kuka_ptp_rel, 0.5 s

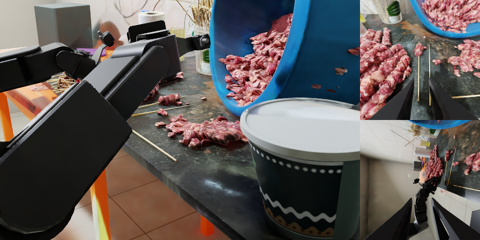R joints -23 27 25 -101 -112 -20 45, 450 -70 220, 35 92 -15, 9 -19 -98, 39. L joints 11 -12 -23 97 12 21 -46, 497 153 79, 83 -6 -55, -6 -100 2, 30. Camera 69 -748 389, 52 76 -38, 82 -57 0

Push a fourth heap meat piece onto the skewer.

R: GRIP(39.7)
L: PTP_REL {A1 0.10, A2 -0.05, A3 -0.05, A4 -0.12, A5 0.11, A6 0.02, A7 0.05}
